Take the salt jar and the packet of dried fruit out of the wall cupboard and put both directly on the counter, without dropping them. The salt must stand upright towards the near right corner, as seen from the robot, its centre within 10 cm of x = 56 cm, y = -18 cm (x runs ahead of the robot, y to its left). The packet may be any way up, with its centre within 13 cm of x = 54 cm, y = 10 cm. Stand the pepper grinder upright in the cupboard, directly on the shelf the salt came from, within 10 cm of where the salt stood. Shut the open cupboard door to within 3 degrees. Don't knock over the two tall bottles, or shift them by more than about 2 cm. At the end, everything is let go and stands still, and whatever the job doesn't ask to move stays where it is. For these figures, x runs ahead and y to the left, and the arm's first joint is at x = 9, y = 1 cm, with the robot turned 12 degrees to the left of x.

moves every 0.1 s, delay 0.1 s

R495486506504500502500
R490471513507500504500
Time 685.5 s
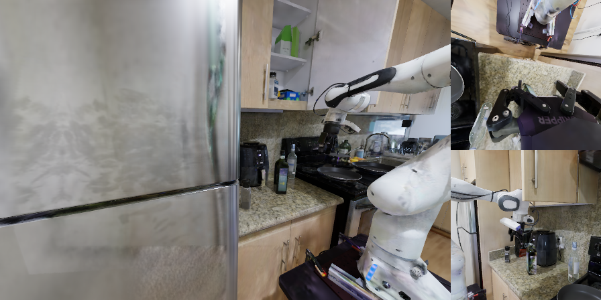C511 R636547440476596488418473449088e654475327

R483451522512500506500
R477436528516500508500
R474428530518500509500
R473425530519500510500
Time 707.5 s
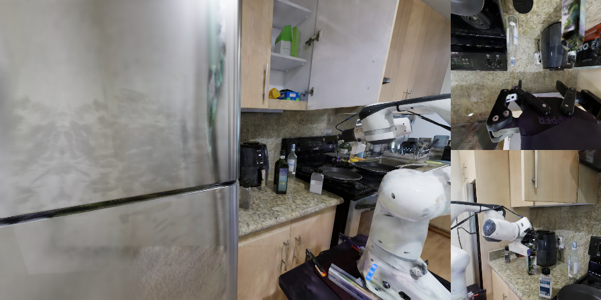C511 R652528475452531582414499450088e685500309

R470433510496509497500
R469432515496508497500
R467432519495507497500
R464432521495506498500
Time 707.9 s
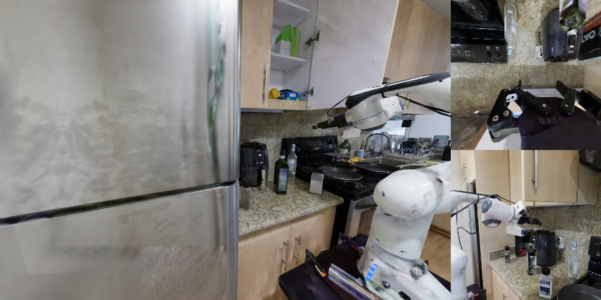C511 R641509476460534585410499457088e671490309

R464432522494505497500
R464431523494504497500
R464430523494504496500
R464429522495504496500
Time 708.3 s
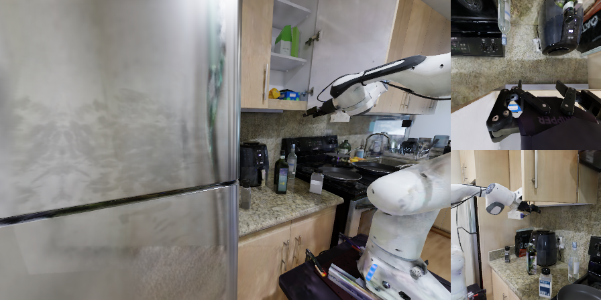C511 R627491481463538585408498461088e655481313

R465428523495504496500
R466427524495504496500
R469425528496504497500
R472424531496504497500
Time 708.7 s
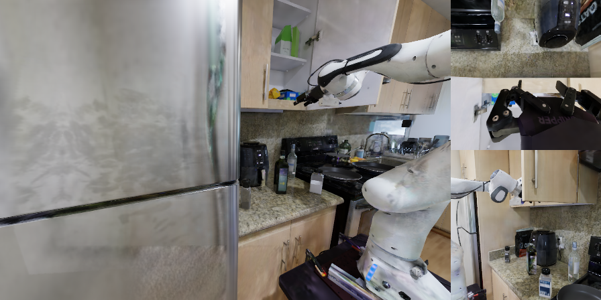C511 R614473487466543584407498463088e644476321

R475423536497504497500
R478423539497504497500
R483429539498503497500
R488435538499503497500
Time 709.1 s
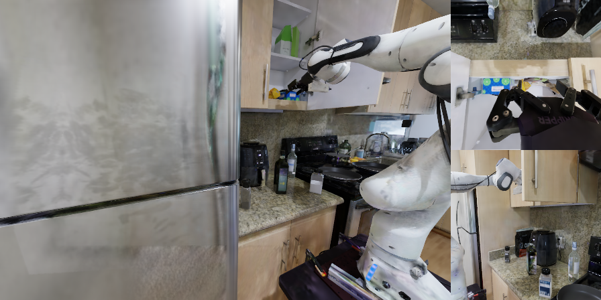C511 R605455496468546583406498465088e637473333

R492440535500502498500
R494443532500502498500
R495445528500502498500
R495447526500503498500
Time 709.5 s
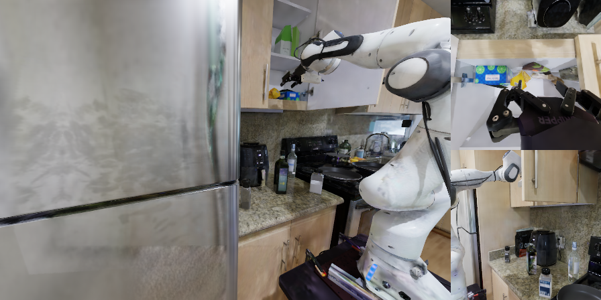C511 R600442506468547582406498465088e635471349

R499457517501503498500
R502468510501502498500
R506476502501502498500
R507481497500502498500
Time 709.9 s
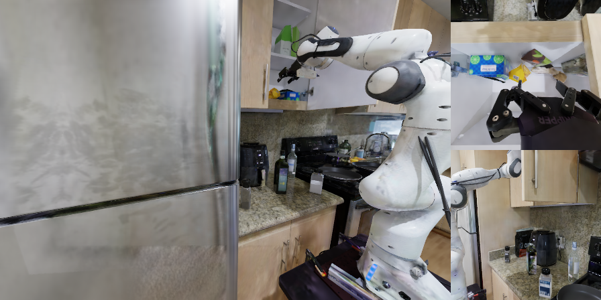C511 R597434513468547582406498465088e634472360

R507482493500502498500
R507483492501503498500
R506486492501502498500
R503492495
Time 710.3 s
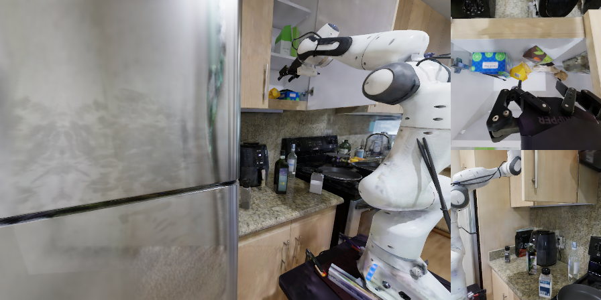C511 R599431512469547583406499466088e634472362

R502498497
hold
R500502500
R500502500
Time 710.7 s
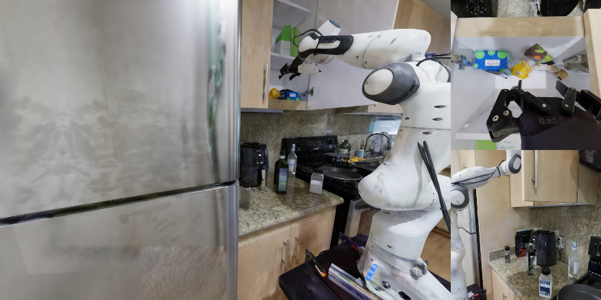C511 R599429511471547583406500467088e633472362

R499502500
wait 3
R500510512499501500460
R501518524499501500460
R501518526499501500460
R501520533499501500460
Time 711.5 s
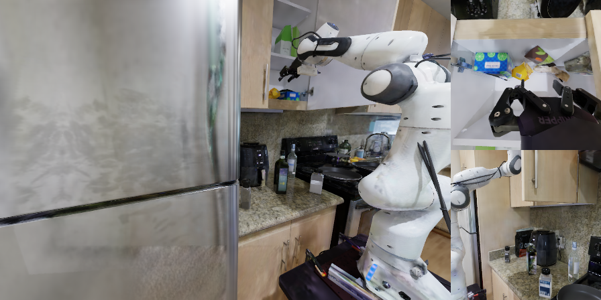C511 R599433514471549582406500467071e633473364

R501519538500502500460
R502518542501502500460
R501510535502501500460
R500510537502501500461
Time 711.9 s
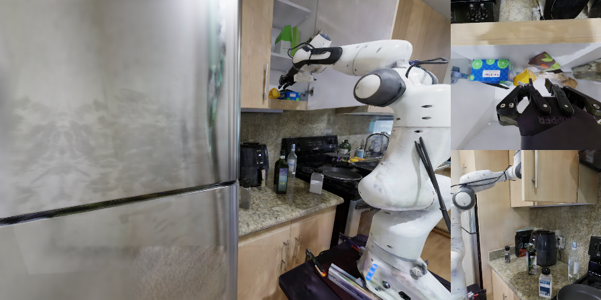C511 R600442523473552581405499469035e633474370

R500511538502501500470
R500514542502501500479
R499509535503501501488
R497514532503501501500
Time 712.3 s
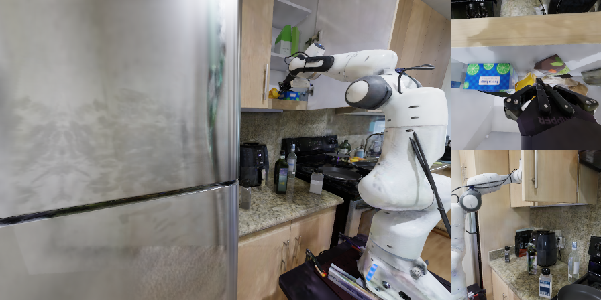C511 R601449532474554580405499470002e633477378

R497520527503501500500
R496522520503501500500
R495524515503500500500
R493516501503500500500
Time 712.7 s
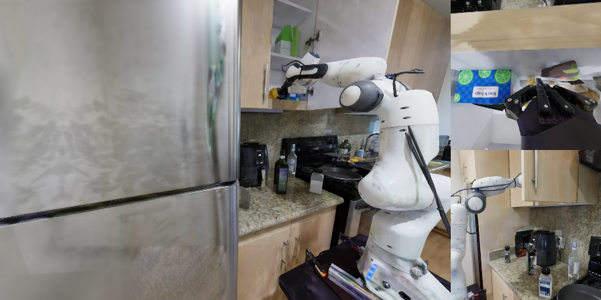C511 R601456540475554580404499471000e632479383

R492508490503499500500
R490500478503497500500
R488498469502495500500
R487498463502493500500
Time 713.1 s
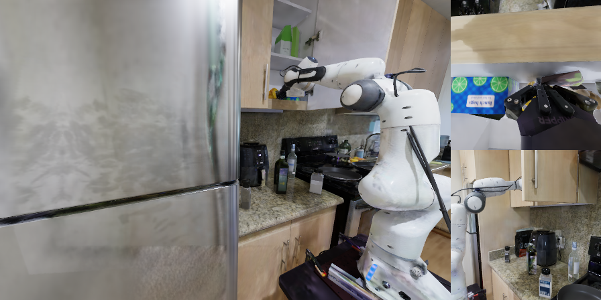C511 R599460540475553581404499471000e632478381

R487498461502490500500
R488499463502490500500
R490500465502490500500
R492502471502492500500
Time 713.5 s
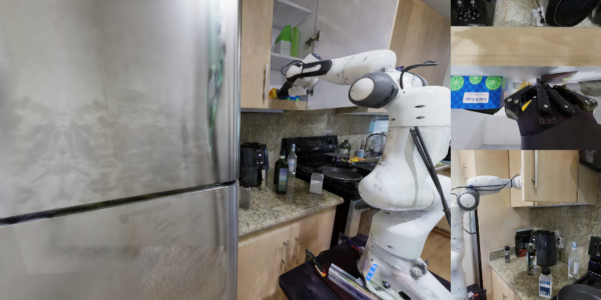C511 R596459531469553579407500464000e633475373

R494502476502493501500
R497502483501495501500
R498501488502497501500
R500489491
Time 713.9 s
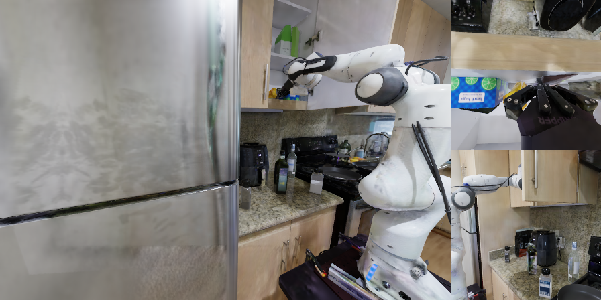C511 R594459526465553577409500459000e633474368

R500477492502498500500
R499470484500492498500
R499467475497487496500
R499467469496482495500
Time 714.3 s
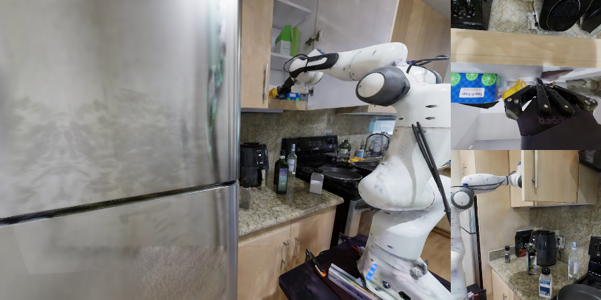C511 R594456523464554576410501457000e633474367

R499468466495479494500
R498471468496479494500
R496474473496479494500
R495481486499485497500
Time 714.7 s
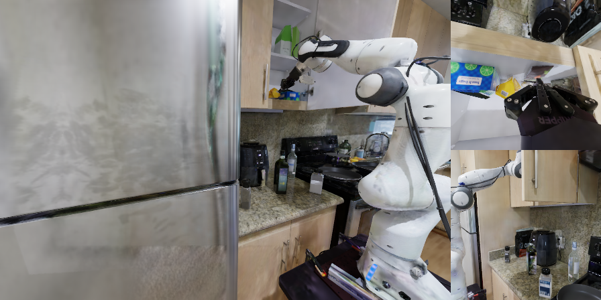C511 R594448512456562565418503442000e634474368

R495487497501489499500
R495492504502493501500
R496494505502495501500
R497494503501496501500
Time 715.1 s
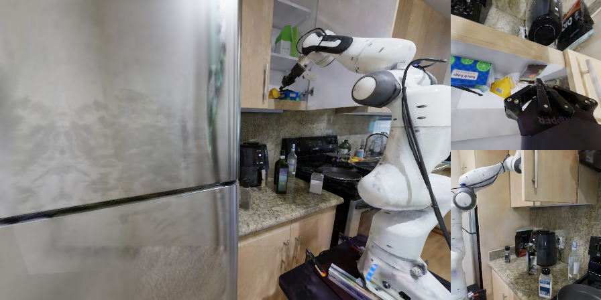C511 R594446509453564560423504436000e634475372

R497493501502496501500
R498494501501497501500
R498496501
R498498501
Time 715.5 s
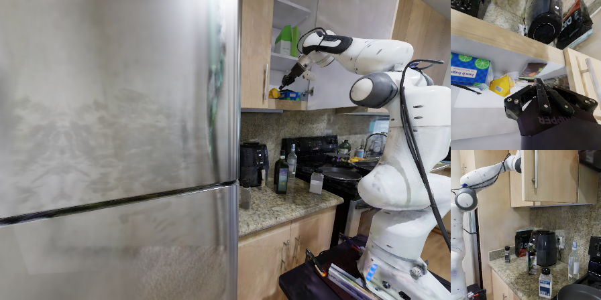C511 R594444510451563560425504434000e634475374

R498500501
hold
hold
hold
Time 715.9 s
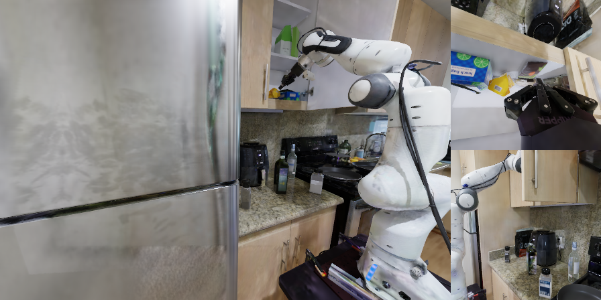C511 R593444510450563559426504433000e634476375

hold
hold
R493510506499501499540
R485521514497502498540
R483524516497502497540
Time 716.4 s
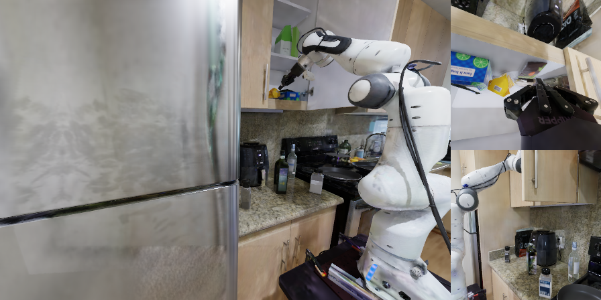C511 R592445510450564559426504433006e634476375

R485529518497504497540
R489527517498504497540
R492523515499505498540
R495521512500505498540
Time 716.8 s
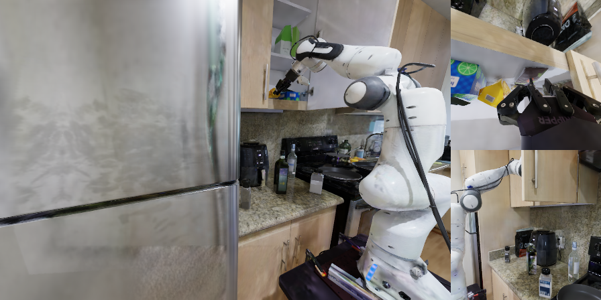C511 R587453514451567556427502432041e633477378

R496518510500505498536
R497515507501505499528
R497513506501504499519
R498512505501504499510
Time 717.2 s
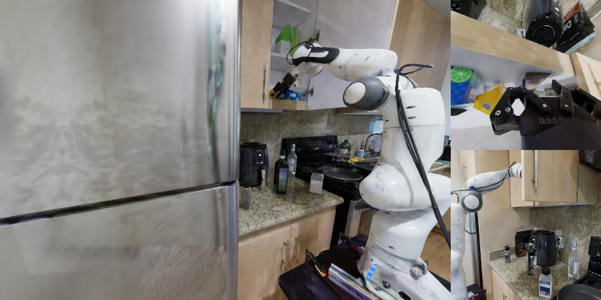C511 R585458517452568555426502433076e632477379

R499510503501504498500
R500509502501504498500
R500510500501504498500
R501509500501504499500
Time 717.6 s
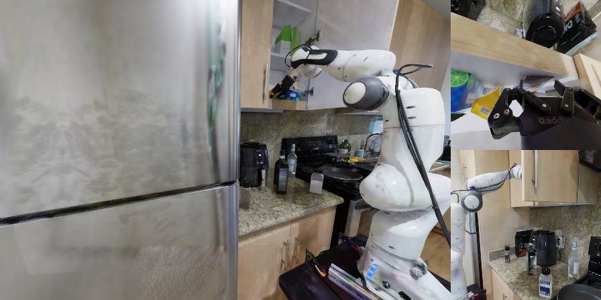C511 R585461518452568555426502433082e632477378

R501507499501504499500
R501504497501503499500
R501504496501503499500
R501504496501503498500
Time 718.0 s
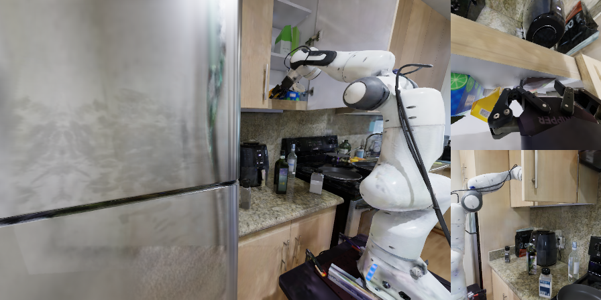C511 R584462519452568556425502434082e632477378

R501504496501503498500
R501504496501503499500
R501504497
R502505499
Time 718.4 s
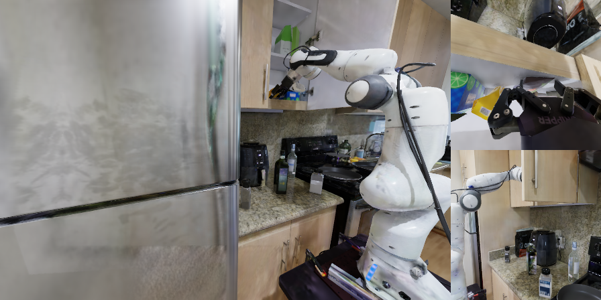C511 R584461518454568557424504435082e632476376

R502505500
R502505501
R502505501
R502505501
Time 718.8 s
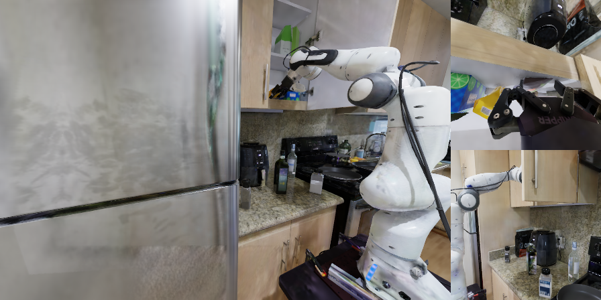C511 R584461518454567559423504436082e632476374

R502505501
R502504501499499499460
R502504501499499499460
R502505502499499499460
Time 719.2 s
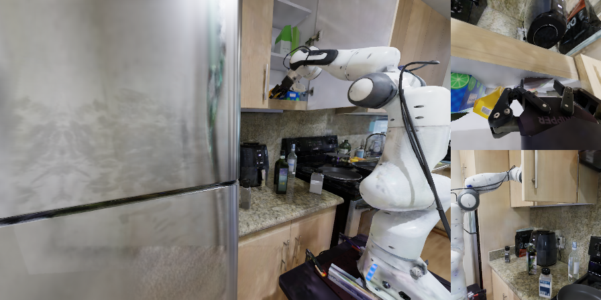C511 R584461517454567559423504436075e632476374

R502507503498499499460
R502508503498499498460
R502508503498499498460
R502508503498499498460
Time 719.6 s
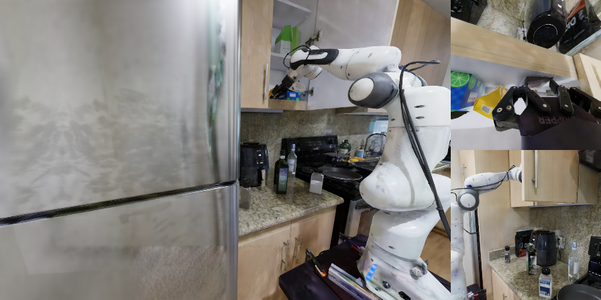C511 R584460517454567559423504436060e632475374

R502508503
R502508503
R502508503
R502508503
R502508503
R502508503
R502508503
R502508503
R502508503
R502508503
R502508503
R502508503
R502508503
R502508503
R502508503
R502508503
R502508503
R504494501
R505480499
R513479487
R519478477
R523479467
